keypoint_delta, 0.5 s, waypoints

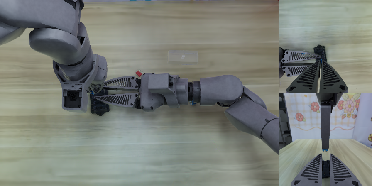R -94 727 199, -98 20 4, 4 0 100, 23. L -111 690 197, 0 100 0, -100 0 4, 4. Base. Camera 786, 2 96 26, 100 -2 0

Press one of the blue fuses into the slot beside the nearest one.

R500502502501506494501505503 L499497499504501500495501500 B500500500
